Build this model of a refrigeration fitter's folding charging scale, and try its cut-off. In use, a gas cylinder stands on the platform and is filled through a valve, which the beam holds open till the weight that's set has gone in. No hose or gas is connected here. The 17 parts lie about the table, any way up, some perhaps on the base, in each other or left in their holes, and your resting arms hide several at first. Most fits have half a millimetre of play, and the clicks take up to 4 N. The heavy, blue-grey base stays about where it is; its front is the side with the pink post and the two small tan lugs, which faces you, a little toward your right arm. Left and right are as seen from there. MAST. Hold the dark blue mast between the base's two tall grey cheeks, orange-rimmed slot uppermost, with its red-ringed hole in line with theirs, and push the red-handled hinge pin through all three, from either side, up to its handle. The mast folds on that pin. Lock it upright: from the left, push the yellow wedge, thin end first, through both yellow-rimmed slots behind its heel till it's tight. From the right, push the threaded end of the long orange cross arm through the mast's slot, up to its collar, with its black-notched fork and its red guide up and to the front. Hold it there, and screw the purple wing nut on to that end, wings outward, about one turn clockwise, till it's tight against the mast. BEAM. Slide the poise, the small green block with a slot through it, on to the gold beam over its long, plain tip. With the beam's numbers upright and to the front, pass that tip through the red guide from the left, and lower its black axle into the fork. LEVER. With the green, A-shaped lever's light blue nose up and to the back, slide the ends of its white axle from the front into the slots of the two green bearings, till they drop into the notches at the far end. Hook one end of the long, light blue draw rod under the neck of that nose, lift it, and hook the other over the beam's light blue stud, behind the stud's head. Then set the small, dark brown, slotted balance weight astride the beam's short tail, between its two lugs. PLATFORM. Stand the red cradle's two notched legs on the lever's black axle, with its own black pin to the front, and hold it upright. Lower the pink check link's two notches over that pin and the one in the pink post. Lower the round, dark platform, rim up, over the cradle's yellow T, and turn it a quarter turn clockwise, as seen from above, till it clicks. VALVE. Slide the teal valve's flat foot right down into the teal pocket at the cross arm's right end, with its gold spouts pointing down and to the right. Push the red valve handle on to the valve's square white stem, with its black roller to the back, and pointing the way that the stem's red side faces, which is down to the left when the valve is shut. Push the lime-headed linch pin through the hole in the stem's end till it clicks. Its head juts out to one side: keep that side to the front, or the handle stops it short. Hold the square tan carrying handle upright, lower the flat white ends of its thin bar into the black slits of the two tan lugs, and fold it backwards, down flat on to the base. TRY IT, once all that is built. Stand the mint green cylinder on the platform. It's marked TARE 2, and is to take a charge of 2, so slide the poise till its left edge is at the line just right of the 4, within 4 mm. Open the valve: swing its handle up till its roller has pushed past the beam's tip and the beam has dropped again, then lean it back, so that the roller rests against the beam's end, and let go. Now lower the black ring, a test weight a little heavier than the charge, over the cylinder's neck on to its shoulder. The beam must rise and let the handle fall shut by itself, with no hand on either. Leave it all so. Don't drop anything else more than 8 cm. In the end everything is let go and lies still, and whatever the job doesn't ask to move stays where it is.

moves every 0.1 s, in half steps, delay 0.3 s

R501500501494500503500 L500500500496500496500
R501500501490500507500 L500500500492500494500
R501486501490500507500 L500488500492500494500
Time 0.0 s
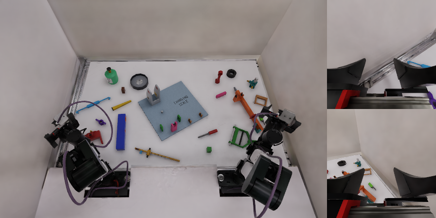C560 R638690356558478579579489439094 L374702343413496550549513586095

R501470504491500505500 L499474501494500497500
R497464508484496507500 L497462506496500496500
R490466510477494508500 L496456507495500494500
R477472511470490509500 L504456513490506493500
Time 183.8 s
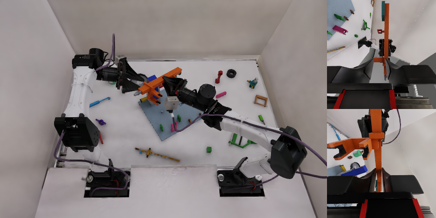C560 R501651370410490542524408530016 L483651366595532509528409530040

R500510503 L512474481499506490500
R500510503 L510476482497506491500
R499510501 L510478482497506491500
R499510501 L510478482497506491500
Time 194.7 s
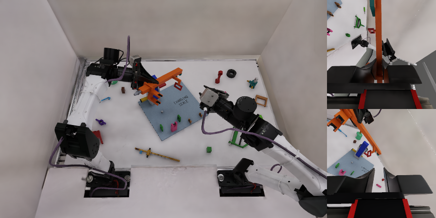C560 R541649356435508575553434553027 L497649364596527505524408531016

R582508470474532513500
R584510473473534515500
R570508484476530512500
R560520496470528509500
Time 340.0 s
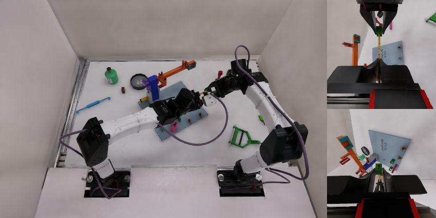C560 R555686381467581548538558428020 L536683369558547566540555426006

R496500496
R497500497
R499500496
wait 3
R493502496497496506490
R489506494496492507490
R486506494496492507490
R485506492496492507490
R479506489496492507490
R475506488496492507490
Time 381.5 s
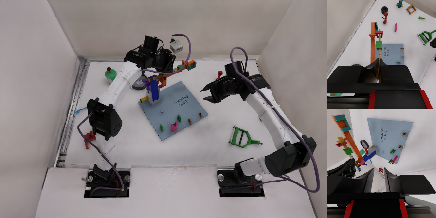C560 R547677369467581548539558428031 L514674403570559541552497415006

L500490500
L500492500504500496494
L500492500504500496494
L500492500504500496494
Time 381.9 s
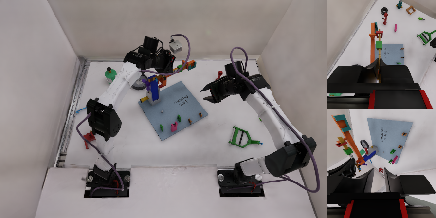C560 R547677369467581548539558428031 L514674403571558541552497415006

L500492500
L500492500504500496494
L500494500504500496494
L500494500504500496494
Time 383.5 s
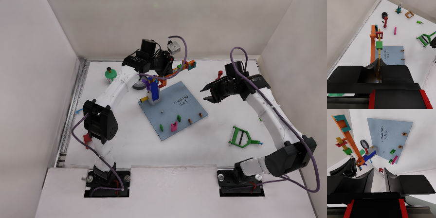C560 R547677369467581548539558428031 L514674403573552543552498415006

L500502500500500500511
L496512501
L494526503496498507500
L494528503494498508500
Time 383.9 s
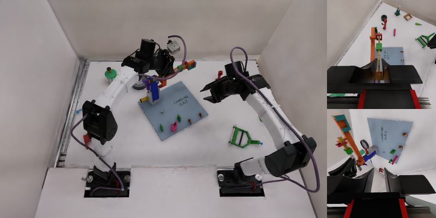C560 R547677369467581548539558428031 L515671402576548544551499414017

L489522497491498508500
L482514492491498508500
L475512488491498508500
L472506482494500508500
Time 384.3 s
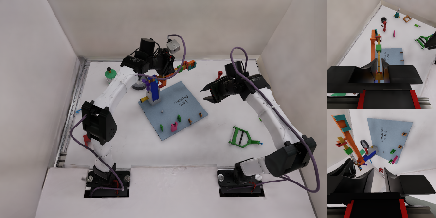C560 R547677369467581548539558428031 L515671402576548544551499414017

L475502485496502507500
L462482480498500504500
L451464477504500502500
L458464479
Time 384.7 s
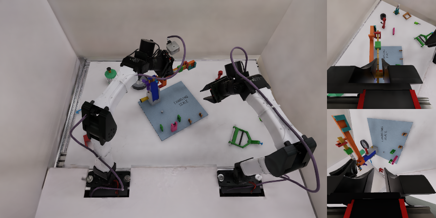C560 R547677369467581548539558428031 L513673400574552542551496414017

L471474481
L489492486
L496512490496504504500
L496518493496504504500
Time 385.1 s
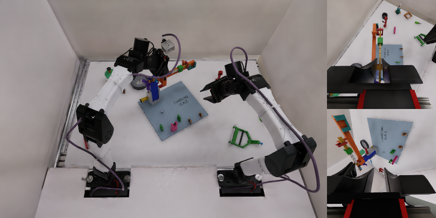C560 R547677369467581548539558428031 L508667399574550545553498415017

L496516493496504504500
L497514494
L497512497
L497510500
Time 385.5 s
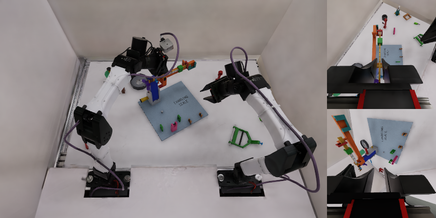C560 R547677369467581548539558428031 L507667398574550544552498415017

L499508501
L499506501
L500504503
hold
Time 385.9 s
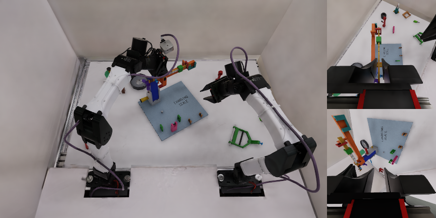C560 R547677369467581548539558428031 L507668397574551543551498414017

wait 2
R515508486496484496494
R531514471492468488494
R552522462488454481500
R564526457487446477500
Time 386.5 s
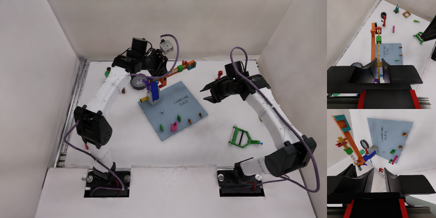C560 R547677369467581548539558429030 L507668397574552543551498414017

R571530455485440476500
R576534453487438474500
R554526458488450481500
R554528458489452483500
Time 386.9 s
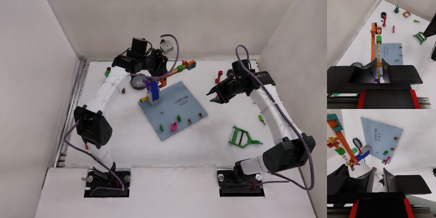C560 R556680367467586539554551433026 L507668397574552543551498414017

R555530459489450483500
R552526468491458484500
R562534469488458484500 L500496500
R565538467485456481500
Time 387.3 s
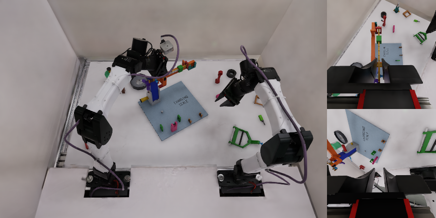C560 R567685362470592526574540445026 L507669397574552543551498414017

R562534466488460481500 L500496500
R569538465486458480500
R573540464485454478500
R565538464485460481500
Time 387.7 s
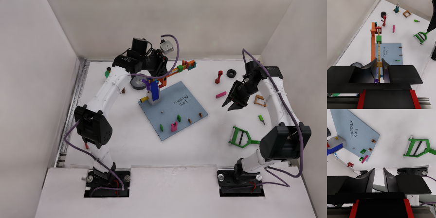C560 R576691360474595516584531456026 L507669397574552543551498414017

R569546462482458481500
R573548458481454480500
R562542461482460484500
R568548464481460482500
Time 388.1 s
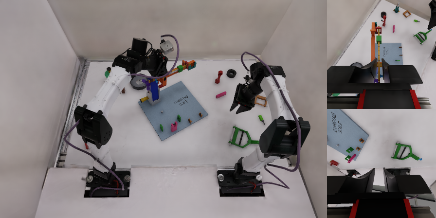C560 R586696358480597509593522471026 L507669397574552543551498414017

R570550467482458481500
R559544472485464484500
R564550475486462483500
R567554475486460483500
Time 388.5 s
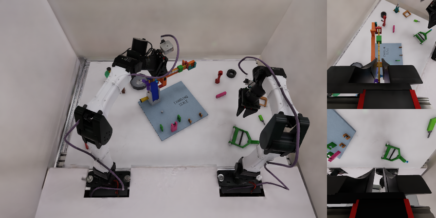C560 R595702355487599501598513487026 L507669397574552543551498414017

R560548476488464484500
R559552478486468485500
R551550482489470486500
R547550480488474487500
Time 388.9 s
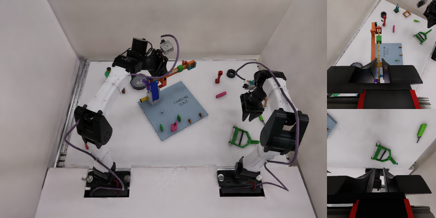C560 R603708353493600496600507500026 L507669397574552543551498414017

R540542481489478488500
R526536481489484494500
R516530479489490497500
R509528475489494500500
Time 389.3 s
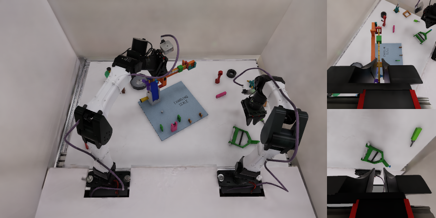C560 R609714351500600492599501512026 L507669397574552543551498414017

R506526472487496501500
R504524472487498501500
R505522473487498501500
R502522473487500501500
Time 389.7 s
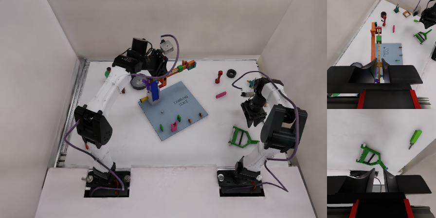C560 R612719350502600491599499517026 L507669397574552543551498414017

R502520473489500500500
R502516476489500500500
R502510479490500501500
R502506482492498500500
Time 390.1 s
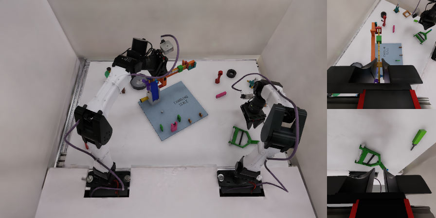C560 R612721349502599489599500516026 L507669397574552543551498414017

R503506480490498501500
R502506479490498501500
R502504479490498501500
R501504480490500501500
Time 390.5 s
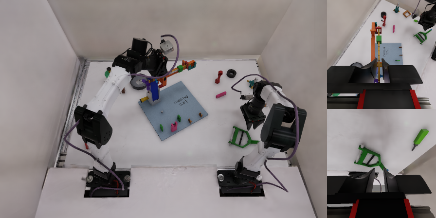C560 R612722349502599489599500516026 L507669397574552543551498414017

R501502483493500501500
R499500487494500500500
R499498490
R499498496
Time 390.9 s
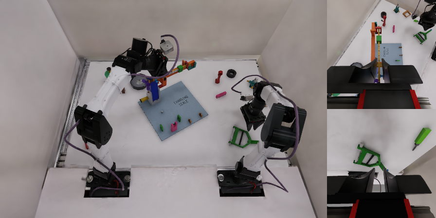C560 R612723348502599487599500517026 L507669397574552543551498414017

hold
hold
hold
hold
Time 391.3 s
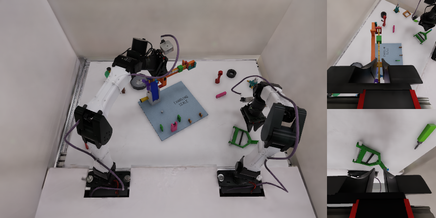C560 R612723346502599485599501517026 L507669397574552543551498414017

R503516506503500500500
R507534507506500497500
R507534510506500497500
R507536510506500497500
R510534513507500499500
R507528510507500499500
R508528509
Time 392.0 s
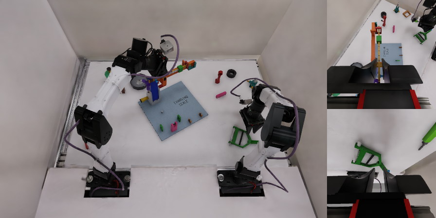C560 R612726345502599484599501517026 L507669398574552543551498414017

R507526510
R507524510
R507524507504500499500
R507522510
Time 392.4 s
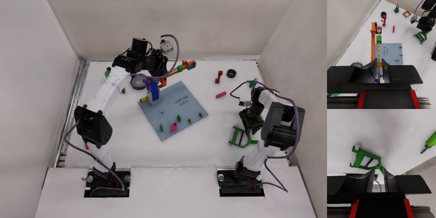C560 R612730344502599485599500517026 L507669398574552543551498414017

R507520510
R505520506501500499500
R506520503
R506516503
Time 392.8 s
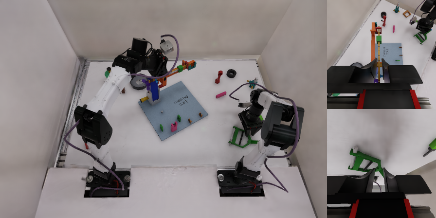C560 R612733344502599485599500517026 L507669398574552543551498414017

R505512506
R507506510
R507506510
R505506509
